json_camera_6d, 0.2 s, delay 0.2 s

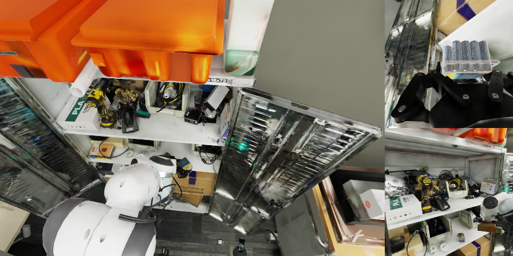R -41 209 1041, 57 16 81, -58 -62 53, 75. Camera 1122, 0 -62 -79
{"arm": {"position": [-0.041, 0.209, 1.041], "rotation": [-0.581, 0.772, 0.257, -0.583, -0.615, 0.531], "gripper": 0.075}}

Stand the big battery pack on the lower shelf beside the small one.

{"arm": {"position": [-0.060, 0.204, 1.108], "rotation": [-0.563, 0.785, 0.257, -0.635, -0.611, 0.473], "gripper": 0.035}}
